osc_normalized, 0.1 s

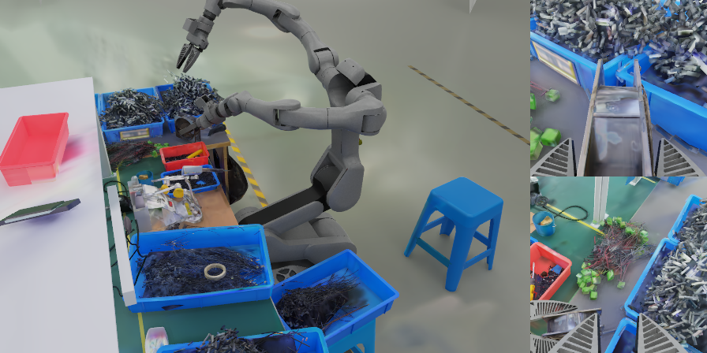R 549 -514 341, 58 15 -80, 45 -88 16, 35. L 565 -433 78, 50 -64 -58, -79 -61 0, 78. Camera 888 1480 1112, -28 -77 -56, -94 34 0

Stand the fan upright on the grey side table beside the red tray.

[0.000, 0.000, 0.000, 0.000, 0.000, 0.000, 0.40, 0.002, -0.001, -0.004, 0.000, 0.000, 0.000, 0.36]
